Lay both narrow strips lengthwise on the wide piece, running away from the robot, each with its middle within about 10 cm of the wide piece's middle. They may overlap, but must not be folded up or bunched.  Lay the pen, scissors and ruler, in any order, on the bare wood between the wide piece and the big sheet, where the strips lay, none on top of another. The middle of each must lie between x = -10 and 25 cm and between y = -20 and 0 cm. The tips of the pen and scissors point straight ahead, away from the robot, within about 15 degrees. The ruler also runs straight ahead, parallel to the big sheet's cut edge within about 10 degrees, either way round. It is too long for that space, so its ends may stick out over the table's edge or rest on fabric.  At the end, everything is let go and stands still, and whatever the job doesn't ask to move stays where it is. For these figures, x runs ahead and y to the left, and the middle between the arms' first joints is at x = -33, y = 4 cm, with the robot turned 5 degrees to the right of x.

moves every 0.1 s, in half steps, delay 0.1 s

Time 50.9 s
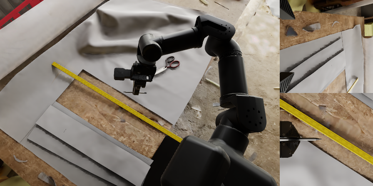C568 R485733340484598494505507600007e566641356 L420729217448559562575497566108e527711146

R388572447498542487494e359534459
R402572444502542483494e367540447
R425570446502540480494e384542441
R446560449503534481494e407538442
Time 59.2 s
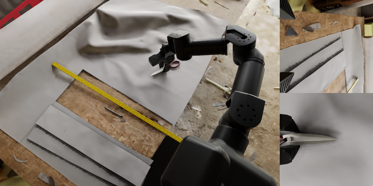C568 R537757395499600500448500585028e603649354 L420729217448559562575497566108e527711146

R501476499
R490452491501506501490
R477432484504512504490
R465438471503524506490
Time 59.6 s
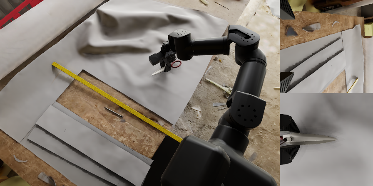C568 R537751393500600500452500588028e604648354 L420729217448559562575497566108e527711146

R463452466503534508490
R461460465503536508490
R461460465503536511490
R461460465504536514490
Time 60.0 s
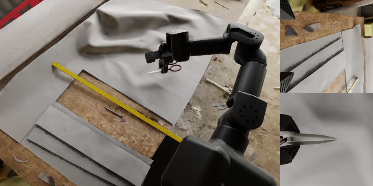C568 R532743385496600502478497597028e603647354 L420729217448559562575497566108e527711146

R463460466504536514490
R464458468502536513490
R463458469498536511490
R466460472496538510490
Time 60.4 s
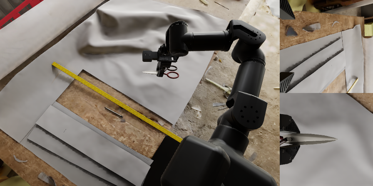C568 R526737376489599504505497600028e601645355 L420729217448559562575497566108e527711146

R466462472496540507490
R467462470493540505490
R466464469492540503490
R469466469493540499490
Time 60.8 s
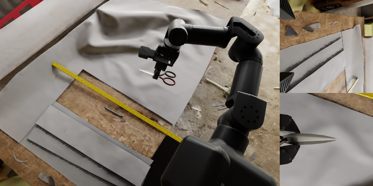C568 R520730369486599502534502594028e598645356 L420729217448559562575497566108e527711146

R471468466494538497490
R482480481496522499490
R494494495
R496498504
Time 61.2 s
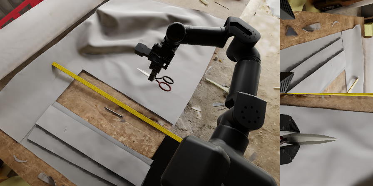C568 R517726364489599501550505587028e596645356 L420729217448559562575497566108e527711146

R496496504
R497496503
R497496503
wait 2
R488502495e493500502
R458510475499498501490e469502507
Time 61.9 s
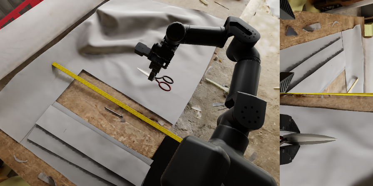C568 R516726365488599502550504586028e593645357 L420729217448559562575497566108e527711146

R419522443e435504512
R394536412494498500490e404508513
R384550384491498498490e381512509
R386558364493498493490e365514497
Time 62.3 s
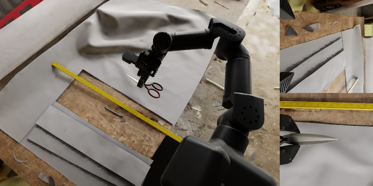C568 R495732349487599499550508586028e578646357 L420729217448559562575497566108e527711146

R395564351495498490490e355516485
R414566344497498489490e357518470
R437566349501500487490e368518458
R459560363504500487490e384518452
